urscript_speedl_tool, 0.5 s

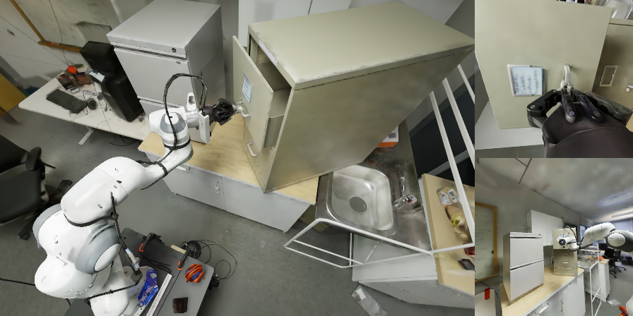R 21 570 623, 94 9 32, -8 100 -4, 11. Camera 1224, 0 83 56, 100 0 0

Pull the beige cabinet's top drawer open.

speedl(in_tool([0.000, 0.010, -0.115, 0.00, 0.00, 0.00]), a=5)
rq_move(255)
